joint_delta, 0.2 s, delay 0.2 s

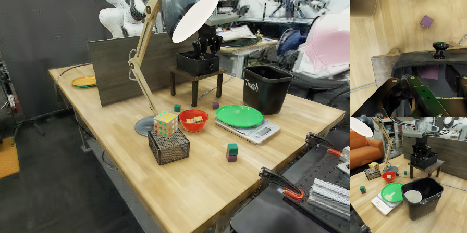R joints -2 33 -6 -93 -1 120 0, 655 -98 198, -10 -6 -99, 15 99 -7, 43. Camera 29 567 434, 69 -53 -49, -61 -79 -2

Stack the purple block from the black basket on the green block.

R496511503492507536496501
